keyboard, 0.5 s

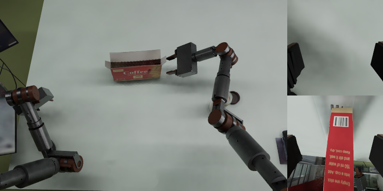R 127 1088 580, -70 70 9, -2 11 -99, 69. L -475 1097 385, 0 96 27, 81 -16 57, 69. Camera 1191, 0 93 36, 100 0 0

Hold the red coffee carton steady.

R> a24 f12 s3 k1 q1 x10 L> d19 r17 w16 k1 e19 j7 x10
